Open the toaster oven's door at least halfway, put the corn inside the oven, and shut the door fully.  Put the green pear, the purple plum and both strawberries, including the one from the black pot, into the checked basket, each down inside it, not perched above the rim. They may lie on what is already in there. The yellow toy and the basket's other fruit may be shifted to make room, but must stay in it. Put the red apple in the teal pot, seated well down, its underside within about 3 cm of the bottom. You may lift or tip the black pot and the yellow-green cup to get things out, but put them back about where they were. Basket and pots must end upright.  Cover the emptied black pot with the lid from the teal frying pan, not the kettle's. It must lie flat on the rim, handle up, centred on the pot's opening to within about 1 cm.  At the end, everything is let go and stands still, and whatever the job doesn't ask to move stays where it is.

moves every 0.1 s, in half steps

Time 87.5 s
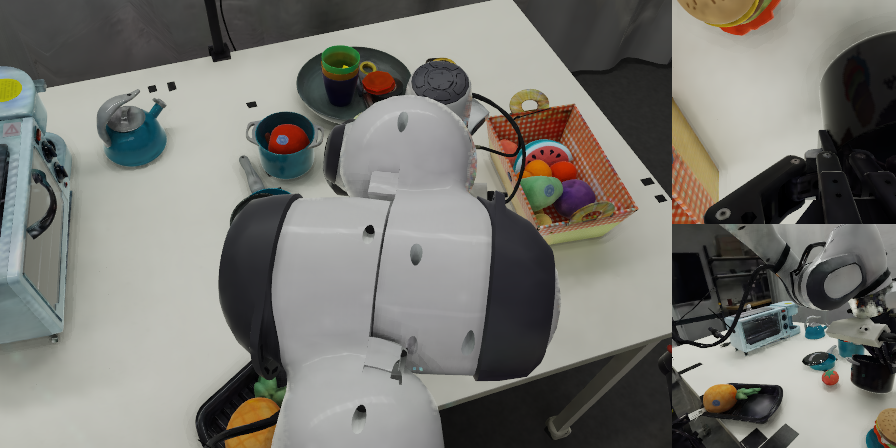C556 R539710412510595531401508507006e509589296

R498508482542530524494
R499508480539528521494
R503506482537522516494
R504500484527514508494
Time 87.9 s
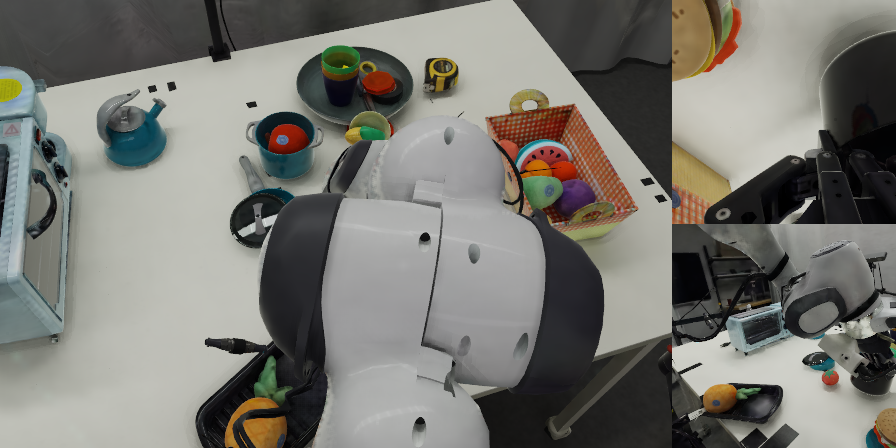C556 R538714410504589546403493523006e515589295

R506500489522510504494
R506504496521508501494
R504506500521508501494
R504512500517506500494
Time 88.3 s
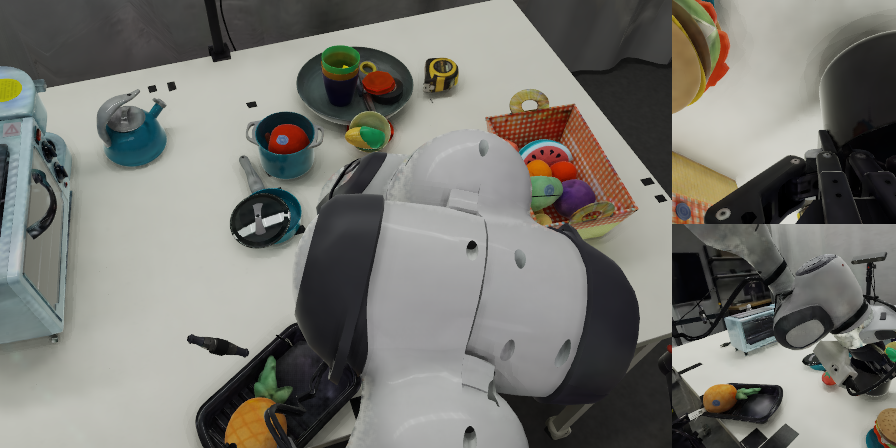C556 R538715409504585553405487529006e520590294

R508514501513504499494
R510506502510502497494
R509498504508500496494
R507494503506498496494
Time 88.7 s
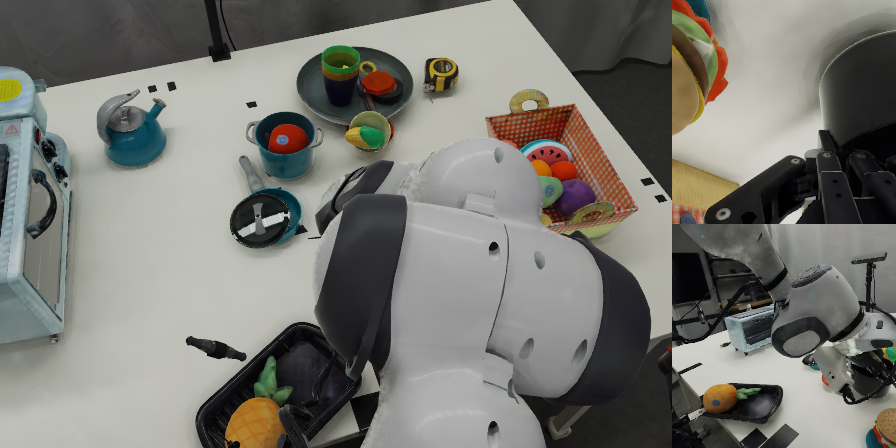C556 R538717409505583555406485530006e523592295

R506494502506498496494
R506494502506498496494
R507494503506498496524
R508496501503498497524
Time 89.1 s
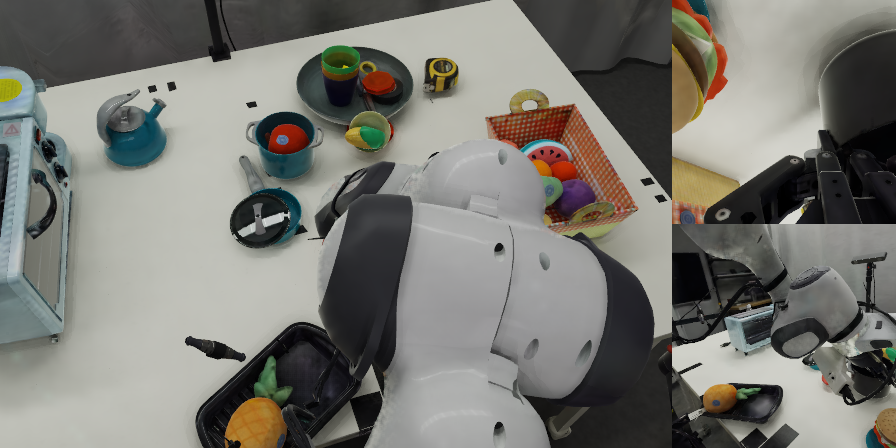C556 R538717409505582557406485530012e524592295

R506496500501498496523
R503498499501498498512
hold
hold
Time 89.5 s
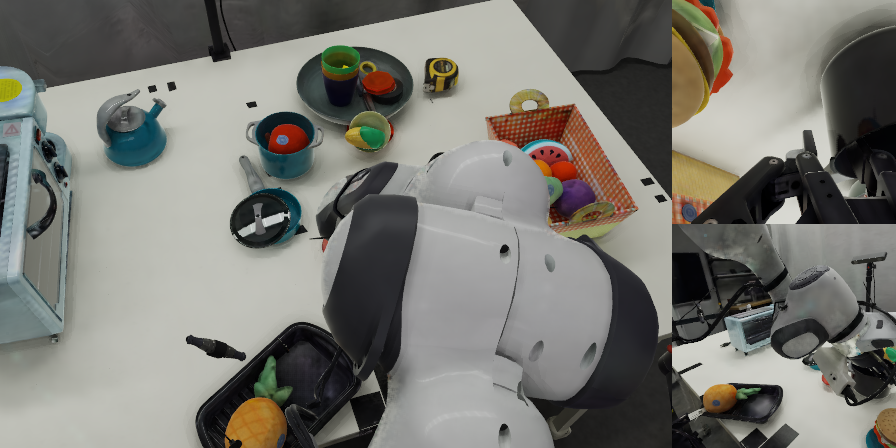C556 R539716409506582558405486529029e524592295

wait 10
R499484497
R500468494
R487436482495502502500
R476408472490502503500
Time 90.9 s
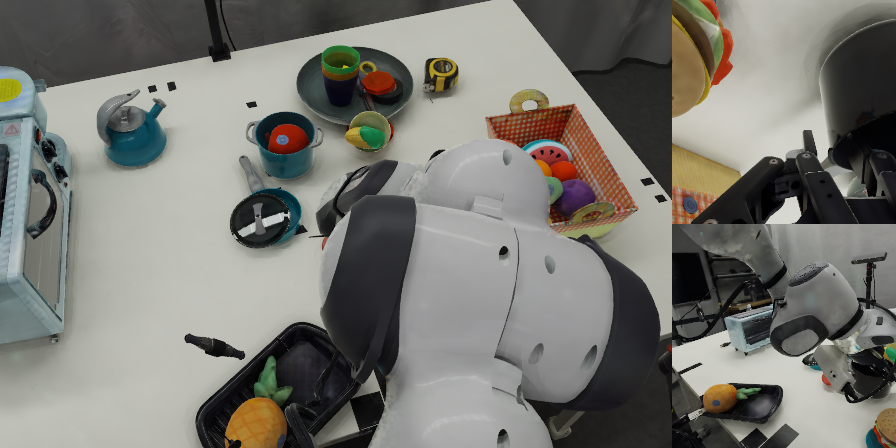C556 R539713409506582558405486529029e522590293

R446420461476506506516
R433434458471508508516
R398452453461516513513
R414468461468516511500
